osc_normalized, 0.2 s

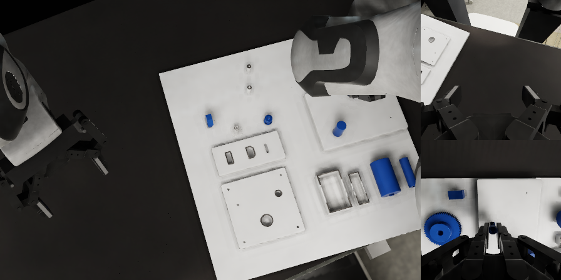R 432 -353 58, -8 0 -100, -98 16 8, 12. L 421 119 189, -46 -12 -88, -26 97 0, 85. Camera 168 33 1017, 28 -13 -95, -42 -91 0

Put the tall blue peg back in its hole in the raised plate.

[0.004, 0.000, -0.007, 0.000, 0.000, 0.000, 1.00, 0.000, 0.000, 0.000, 0.000, 0.000, 0.000, -1.00]
